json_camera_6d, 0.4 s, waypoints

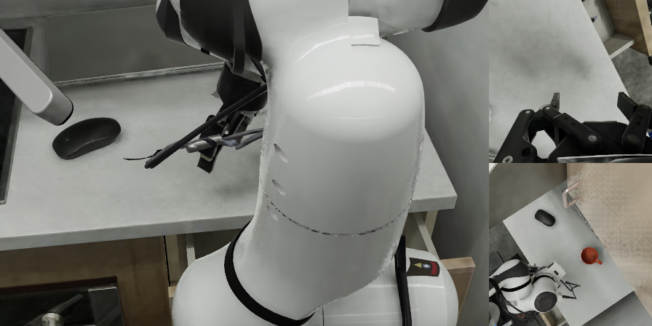R -38 -13 1117, -29 72 63, -46 48 -75, 83. Camera 990, 0 -74 -67
{"arm": {"position": [-0.038, -0.013, 1.117], "rotation": [0.838, 0.510, -0.192, -0.461, 0.476, -0.749], "gripper": 0.083}}

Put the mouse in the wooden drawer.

{"arm": {"position": [-0.079, -0.035, 1.133], "rotation": [0.911, 0.408, -0.058, -0.289, 0.534, -0.795], "gripper": 0.083}}
